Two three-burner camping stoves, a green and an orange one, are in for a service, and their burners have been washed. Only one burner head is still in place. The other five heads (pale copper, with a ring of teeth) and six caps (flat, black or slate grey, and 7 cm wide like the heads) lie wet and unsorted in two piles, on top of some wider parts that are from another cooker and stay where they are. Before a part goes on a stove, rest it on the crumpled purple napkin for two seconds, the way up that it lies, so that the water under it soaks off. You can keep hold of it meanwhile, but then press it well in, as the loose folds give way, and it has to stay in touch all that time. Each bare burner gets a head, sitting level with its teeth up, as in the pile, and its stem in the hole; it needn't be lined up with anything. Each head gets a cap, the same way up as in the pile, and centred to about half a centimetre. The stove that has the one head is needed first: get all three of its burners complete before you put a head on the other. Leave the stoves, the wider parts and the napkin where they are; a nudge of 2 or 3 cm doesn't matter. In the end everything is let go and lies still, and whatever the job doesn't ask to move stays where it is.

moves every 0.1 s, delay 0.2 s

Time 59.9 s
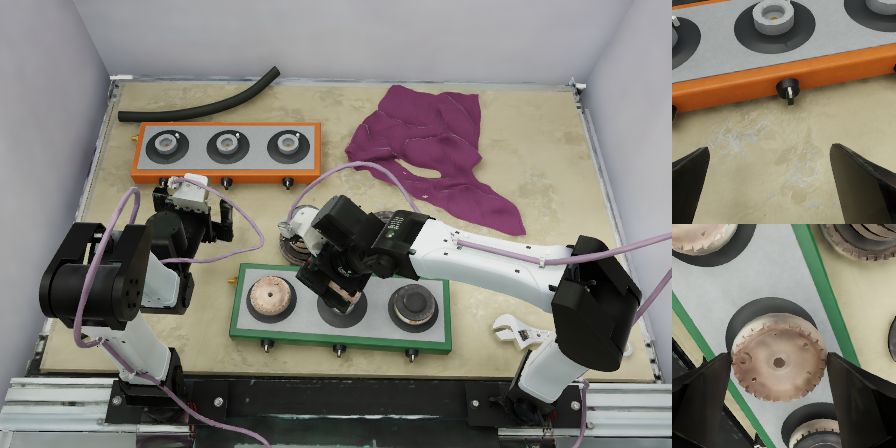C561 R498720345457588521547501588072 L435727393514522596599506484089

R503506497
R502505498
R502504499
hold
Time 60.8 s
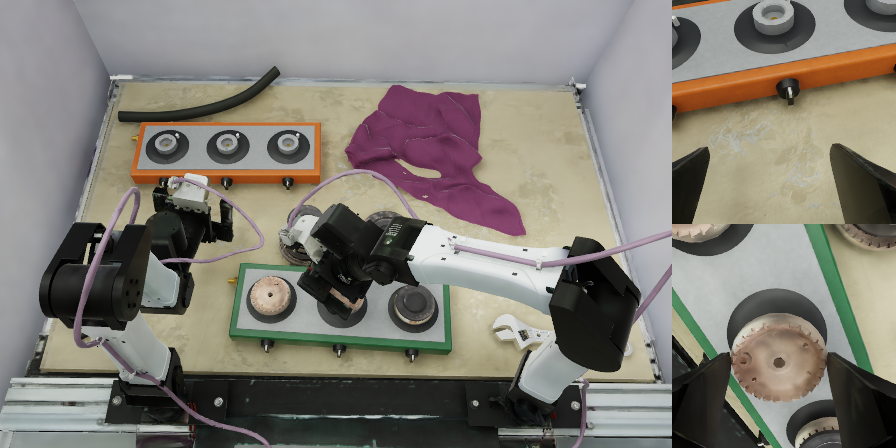C561 R499723343460589521548501588072 L435727393514522596599506484089

R499497501
R499497501
R499496500
R499496500
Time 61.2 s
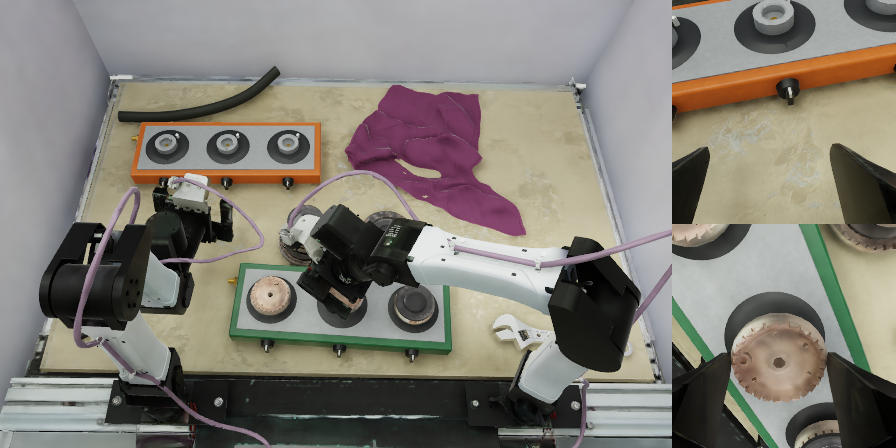C561 R499723343460589522549500587072 L435727393514522596599506484089

R500497500
hold
hold
hold
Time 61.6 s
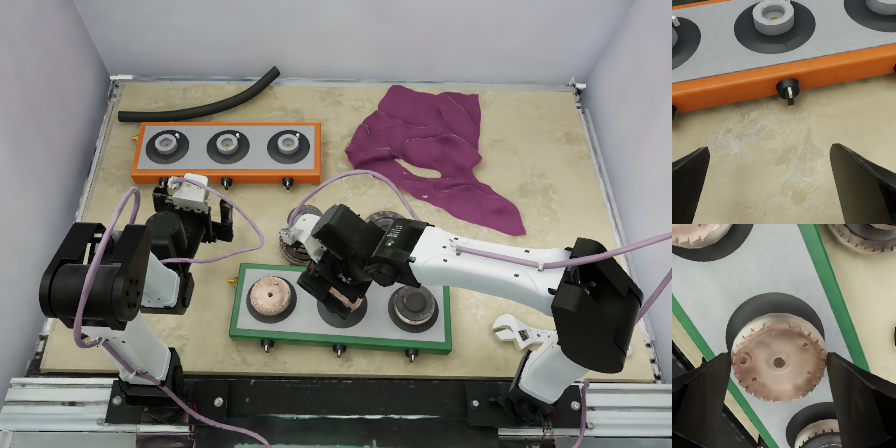C561 R499722343459588523549500587072 L435727393514522596599506484089

hold
R500504498
R500507496
R500508496
R500509496
R499509499
R499507500
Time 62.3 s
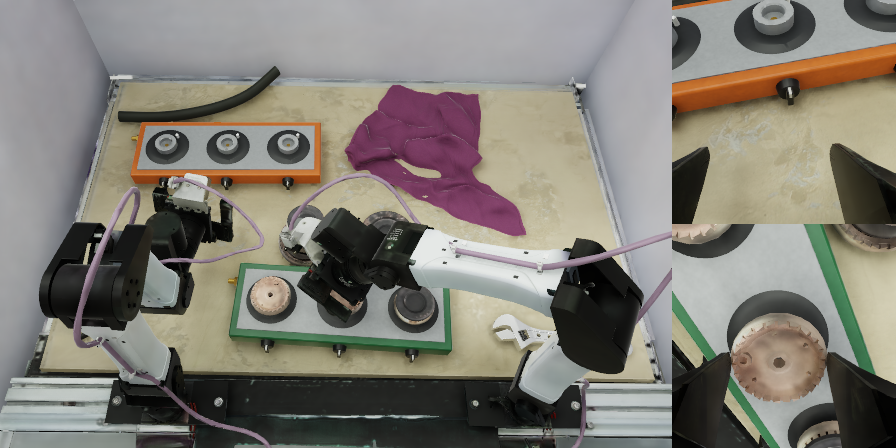C561 R499723342459588523549500587072 L435727393514522596599506484089

R499509500
R499510500
R499509500
R500508500
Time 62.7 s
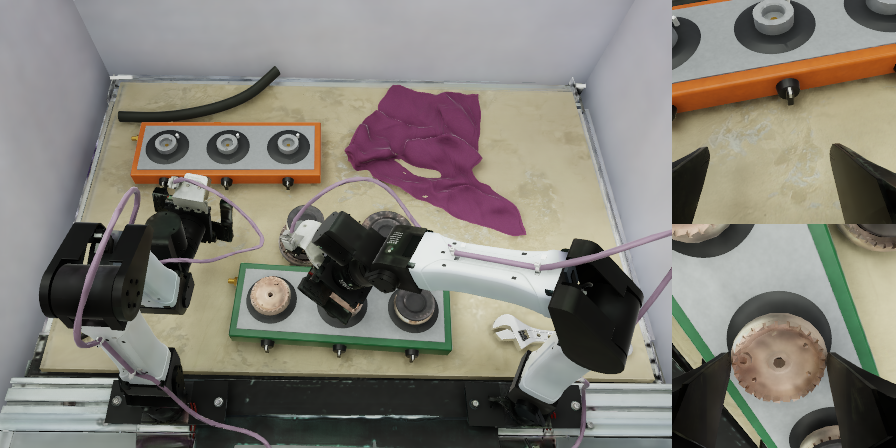C561 R499725342458588523549500587072 L435727393514522596599506484089

R499506500
R500506500
R500505500
R500505500
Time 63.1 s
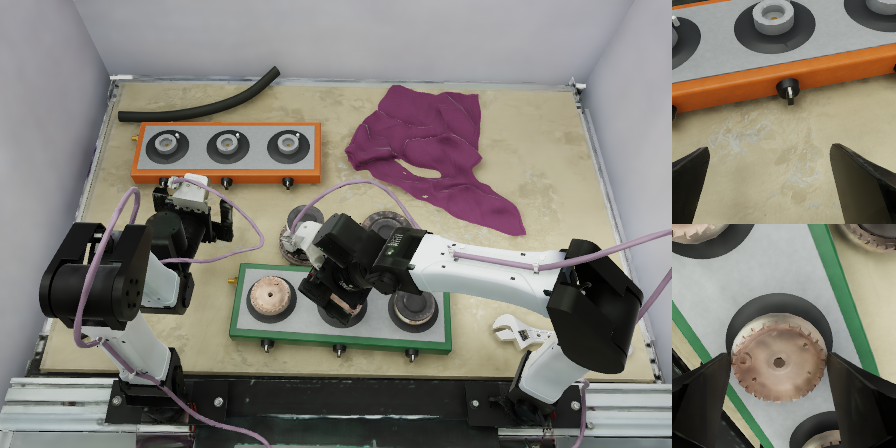C561 R499726342458588523549500587072 L435727393514522596599506484089

R501505499
R501505499
R501505499
R500504500
R500504500
R500503500
